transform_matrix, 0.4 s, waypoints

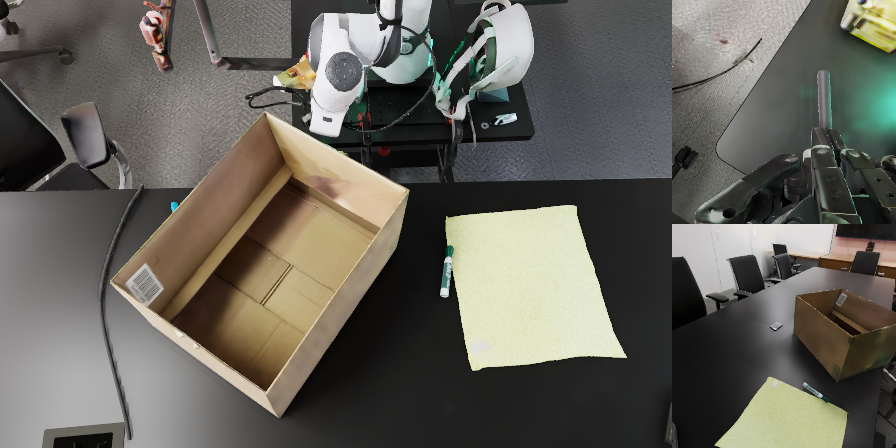R 159 -203 99, -41 -16 -90, -56 82 11, 5. Camera 1000 -174 1149, -46 0 -89, 2 100 -1
matrix: -0.722 -0.556 -0.412 0.159 -0.543 0.824 -0.162 -0.203 0.430 0.107 -0.897 0.099; gripper: 0.005

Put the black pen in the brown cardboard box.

matrix: -0.728 -0.562 -0.392 0.194 -0.553 0.820 -0.150 -0.194 0.405 0.108 -0.908 0.220; gripper: 0.000
